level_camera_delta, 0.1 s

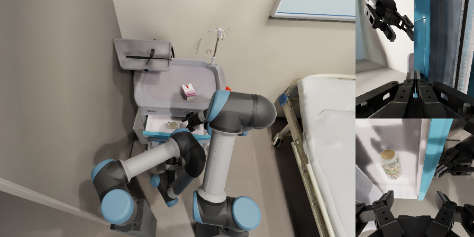R 64 1051 667, -72 70 4, -5 1 -100, 70. L -10 1153 599, 4 -64 77, 3 77 64, 1. Camera 1008, 2 82 57, 100 -3 0

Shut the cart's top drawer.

R500500500500500500501 L502499518500500499499
